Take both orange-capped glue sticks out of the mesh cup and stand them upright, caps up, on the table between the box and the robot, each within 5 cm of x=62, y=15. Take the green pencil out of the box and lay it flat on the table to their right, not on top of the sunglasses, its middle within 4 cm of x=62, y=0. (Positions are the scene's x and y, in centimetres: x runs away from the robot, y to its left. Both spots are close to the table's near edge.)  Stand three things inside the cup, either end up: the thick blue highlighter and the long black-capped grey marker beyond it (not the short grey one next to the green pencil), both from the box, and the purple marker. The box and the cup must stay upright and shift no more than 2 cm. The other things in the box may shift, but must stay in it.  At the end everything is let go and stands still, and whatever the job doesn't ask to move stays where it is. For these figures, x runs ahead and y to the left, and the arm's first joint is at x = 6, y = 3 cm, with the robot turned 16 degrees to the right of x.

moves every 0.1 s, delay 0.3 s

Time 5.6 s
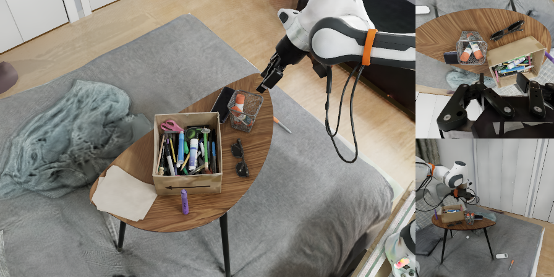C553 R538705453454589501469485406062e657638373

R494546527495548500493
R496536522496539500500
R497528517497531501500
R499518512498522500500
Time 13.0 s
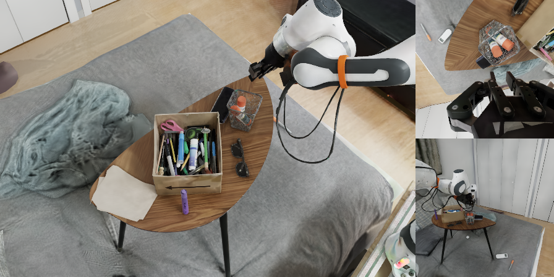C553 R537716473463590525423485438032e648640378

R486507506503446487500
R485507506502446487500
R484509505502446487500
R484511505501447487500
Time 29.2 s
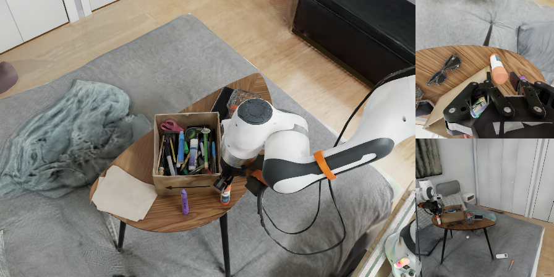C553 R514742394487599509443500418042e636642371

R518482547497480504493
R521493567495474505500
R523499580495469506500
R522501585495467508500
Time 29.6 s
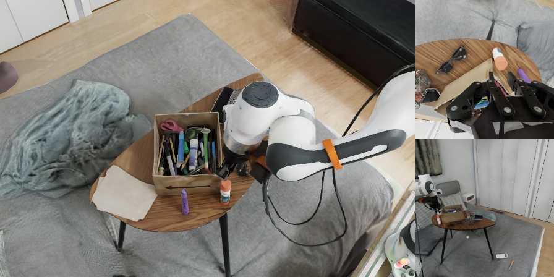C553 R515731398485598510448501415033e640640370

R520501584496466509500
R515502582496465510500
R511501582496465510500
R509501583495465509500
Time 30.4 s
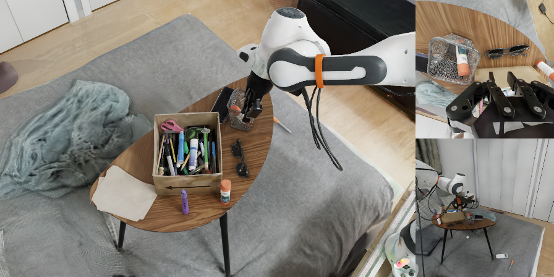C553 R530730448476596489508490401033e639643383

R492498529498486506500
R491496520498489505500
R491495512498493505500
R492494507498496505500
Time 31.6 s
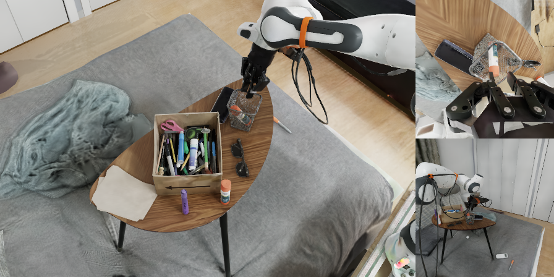C553 R531730469475594477538488408033e630650398

hold
hold
hold
hold
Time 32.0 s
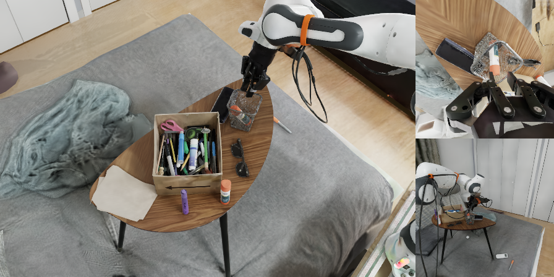C553 R531730470473593477538488408033e630650398

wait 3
R497508499500500500500
R494516497500499500500
R491527495
R488535493500498500500
R490536493
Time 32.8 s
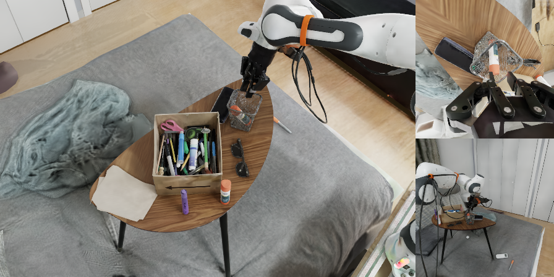C553 R531731469473593476539488409033e630651399

R492533492
R494527493
R496521493
R497516493
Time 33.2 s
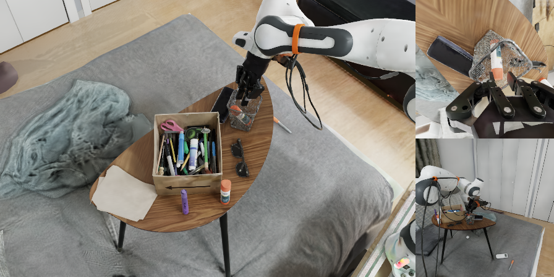C553 R528739468474593474540486409033e627653400

R498514493
R500509495
R501506496
R502504497
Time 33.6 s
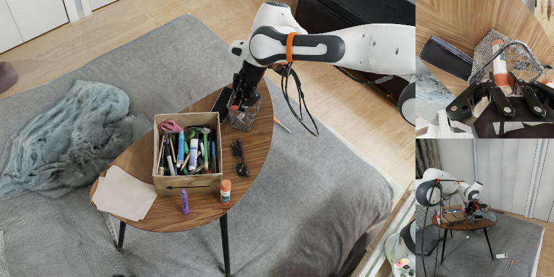C553 R526746466474593474540486409033e625654401

R502503497
R502503497
R502502497
R503501497
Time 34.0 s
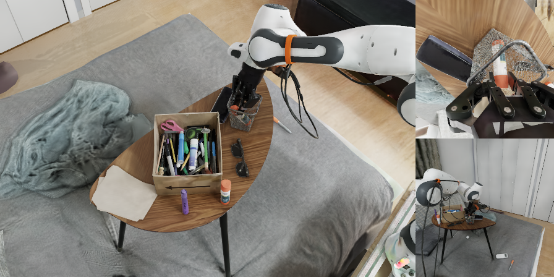C553 R525747466474593474540486409033e625655401

R504499497
R504498497
R503498497
R502499499
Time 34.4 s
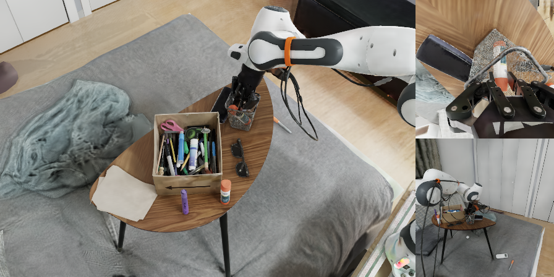C553 R525748466473593475540488409033e625654401

R500499500
hold
hold
hold
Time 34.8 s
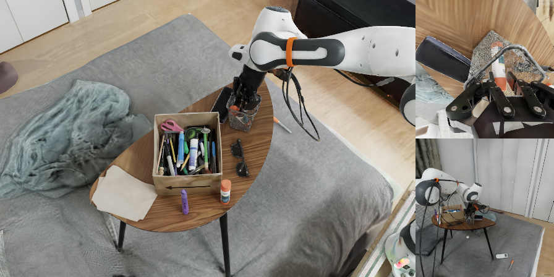C553 R526748465474593475540487409033e626654400

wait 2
R499500501500500500467
R499500501500500500467
R499500501500500500470
R499499501500500500475
R499500501500500500475
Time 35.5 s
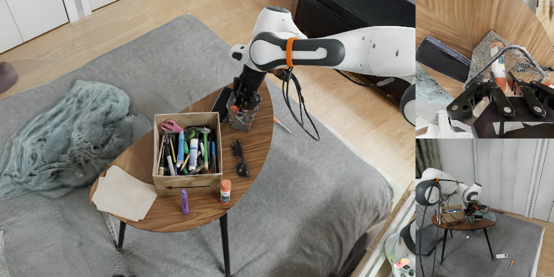C553 R526748465474593475540487409028e626654400

R499500501500500500475
R499494502
R499488502
R499478503
R499471502
R501463501499500500490
R503458500
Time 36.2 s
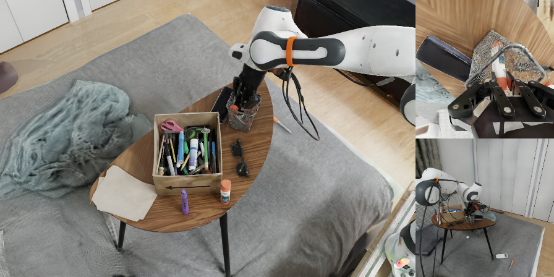C553 R525747465473593476540488409025e626653400

R505451500497500500490
R506446499497501500490
R507443496496501501490
R507442493496501502490
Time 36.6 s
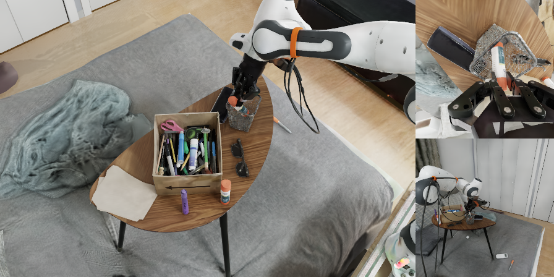C553 R524737467471593477542491410025e627652399

R505454475494500506490
R504467458493498509490
R503481435492496513490
R504491417492494515490
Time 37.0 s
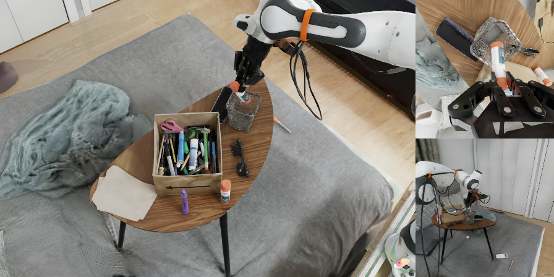C553 R525720466467591476543492410025e631650396

R505499406493494518490
R507504401494494520490
R510511399494494520490
R511517400495495520490
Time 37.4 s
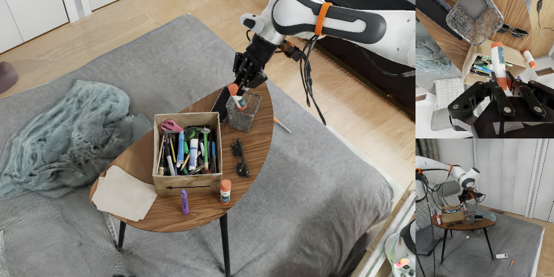C553 R521711450455583467548491413025e638645389

R512532413496496517490
R512545425497497515490
R511560450499498509490
R509569470500499505490
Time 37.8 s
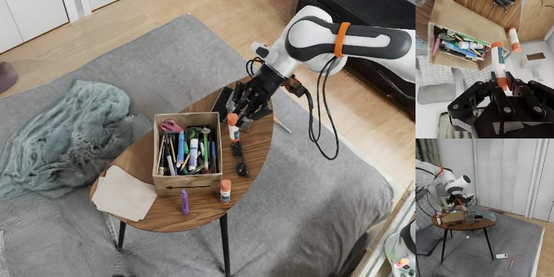C553 R519712421441568456556495417025e648639377

R506567486
R502561493
R499545497
R497532498
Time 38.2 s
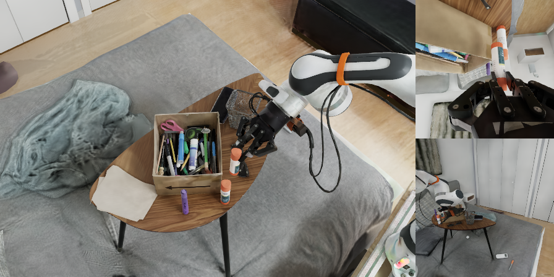C553 R521729405434560454557499418025e651639372

R496521498
R496516497
R496514497
R496514496
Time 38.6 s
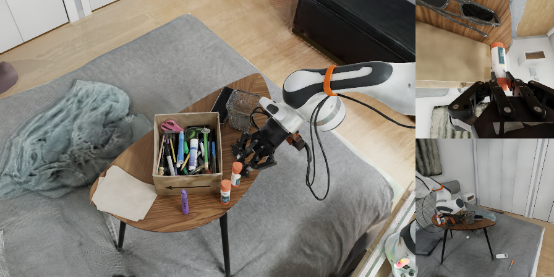C553 R523742405434559454557500418025e646640375

R497512496
R497509496
R497506496
R497504496
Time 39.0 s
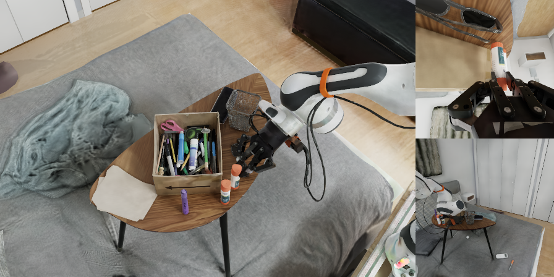C553 R522745405434559454557500418025e644640377

R497504496
R498504497
R498503499
R499502501
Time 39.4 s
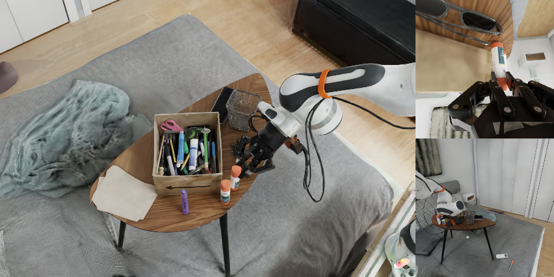C553 R522746404434559454557500418025e644640377

hold
R499499502
R499498502
R499498501
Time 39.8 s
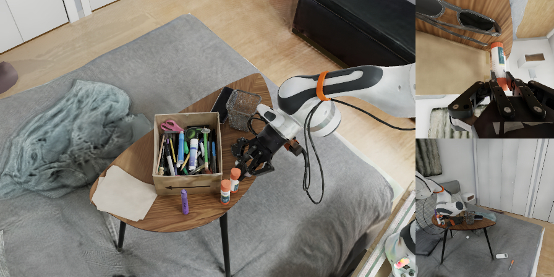C553 R522747403435560454558500418025e643640377

R499498501
R499498500
hold
hold
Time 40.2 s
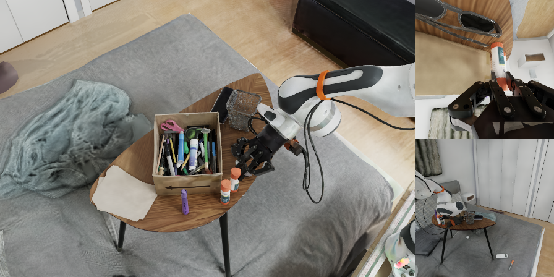C553 R522747404435560454558500418025e643640377

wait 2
R500500500500500500517
R500500499500500500517
R500500499500500500517
R500500499500500500516
R500500500500500500508
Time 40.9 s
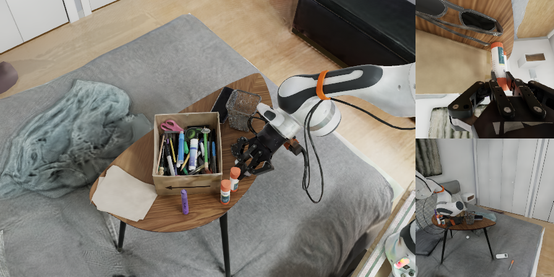C553 R521747404434560454558500418025e643640377

hold
hold
R506495504
R512489509
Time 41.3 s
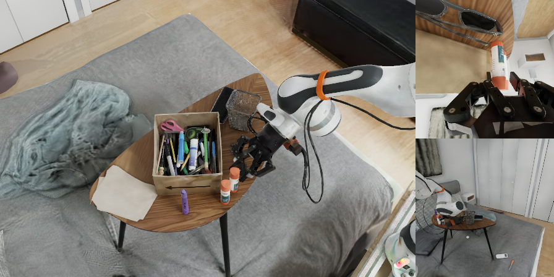C553 R521747404434560454558500418042e643640377

R517474514501498498500
R522459515503497497500
R513451510512492493491
R503450502520488489491
R489456495527485484493
R477464491531483482500
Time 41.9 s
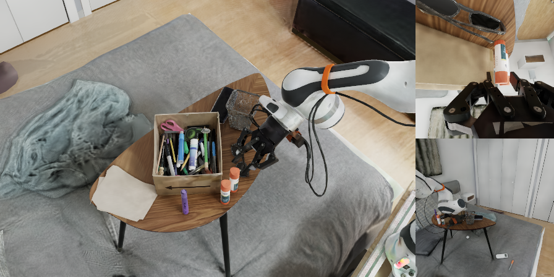C553 R524742409436562455559503419041e646640376

R466475493534482481500
R459484498535483482500
R453493503535483482500
R449500506535483482500
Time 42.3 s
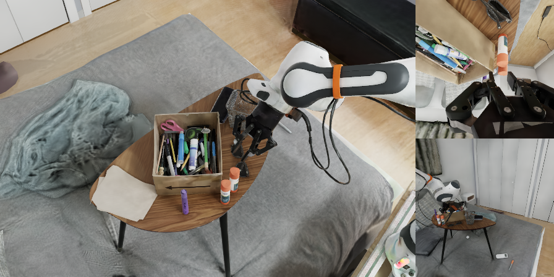C553 R521728408453581466573514433033e648639372

R447504508534483481500
R445504509534483480500
R445504510535484480500
R444504510536484481500
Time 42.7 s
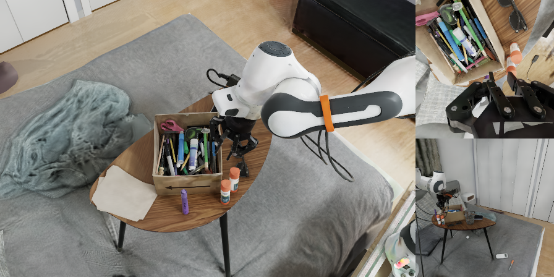C553 R510724406473596494588522458033e639641374

R446507510535485482500
R448510510534486484500
R457510511528490487500
R466508512523493490500
